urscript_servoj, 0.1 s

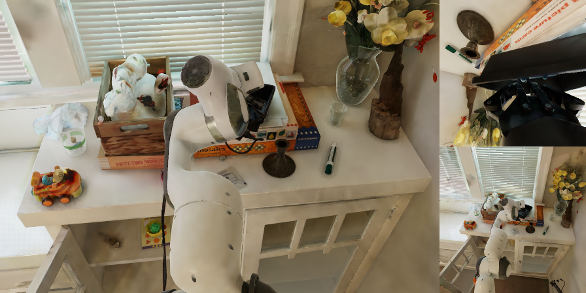R joints -7 43 -22 -50 -13 131 40, 822 -361 533, 44 -57 -69, 79 61 0, 20. Camera 84 -11 1170, 67 -23 -71, -33 -94 0
servoj([-0.1215, 0.7475, -0.3869, -0.8716, -0.2273, 2.2830, 0.7068])
rq_move(197)

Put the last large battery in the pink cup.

servoj([-0.1182, 0.7256, -0.3892, -0.9192, -0.2326, 2.3088, 0.7079])
rq_move(195)
